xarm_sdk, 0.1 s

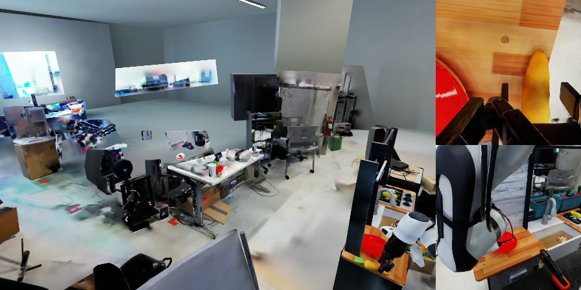R 567 342 29, 23 4 -97, -17 99 0, 60. Camera 553 1550 992, 65 -69 -33, -73 -69 0
arm.set_servo_cartesian([566.8, 342.2, 29.2, -179.9, 13.4, -170.2])
arm.set_gripper_position(585)

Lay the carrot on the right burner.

arm.set_servo_cartesian([573.0, 345.6, 19.5, -180.2, 13.7, -170.2])
arm.set_gripper_position(194)
